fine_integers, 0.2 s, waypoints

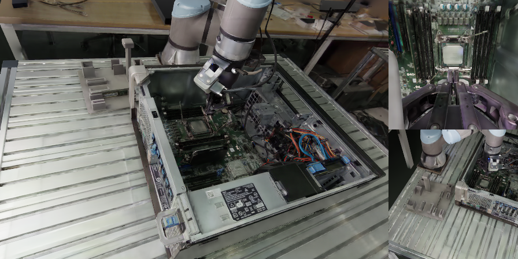R 338 -43 96, 0 0 -100, -100 1 0, 1. Camera 699 -318 486, -56 38 -73, 36 91 20
33773,-4296,9622,22130,-22286,3,62

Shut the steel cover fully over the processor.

33802,-5985,8330,22139,-22295,-4,23
